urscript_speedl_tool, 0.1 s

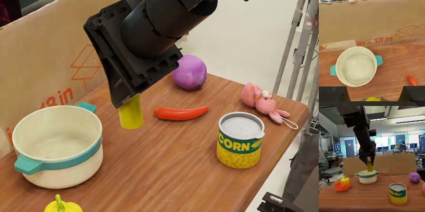R -42 360 531, -53 73 44, 64 0 77, 26. Camera 494, 0 58 82, 100 0 0

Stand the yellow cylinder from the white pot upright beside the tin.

speedl(in_tool([-0.081, 0.067, -0.098, -0.12, 0.01, 0.06]), a=5)
rq_move(255)
